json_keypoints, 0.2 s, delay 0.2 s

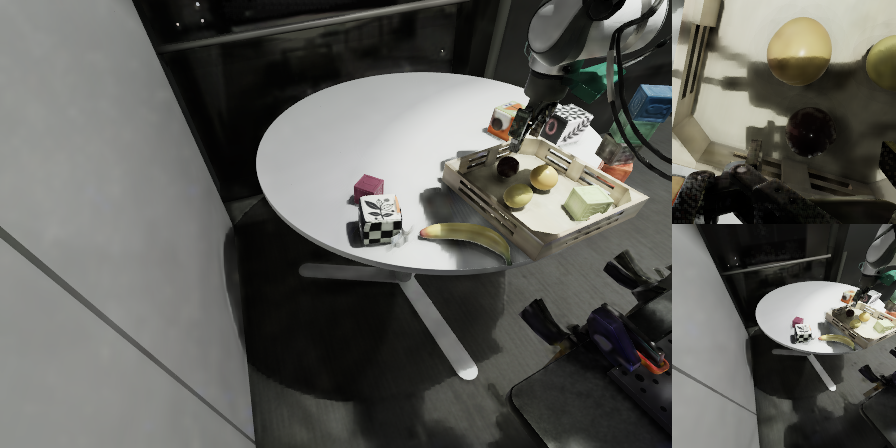R 571 -107 101, 0 1 -100, -27 96 0, 87. Camera 141 525 527, 66 -25 -71, -41 -91 -7
{"arm": {"points": [570.4, -107.5, 220.5, 585.1, -158.1, 100.3, 555.9, -55.5, 100.8]}}

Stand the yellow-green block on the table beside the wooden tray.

{"arm": {"points": [513.7, -119.2, 223.5, 516.6, -172.1, 103.4, 511.5, -65.6, 103.6]}}
